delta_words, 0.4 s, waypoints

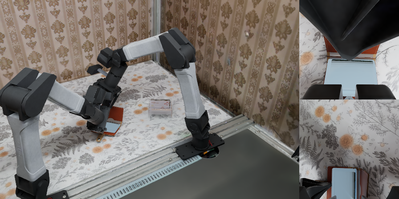R -170 680 974, -50 85 -17, 24 32 92, 45. L -194 747 891, 16 74 65, 97 1 -24, 0. Camera 762, 0 55 84, 100 0 0

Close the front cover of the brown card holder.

R tipaway 0 close 1 L left 3 up 28 near 18 tipaway 0 open 36
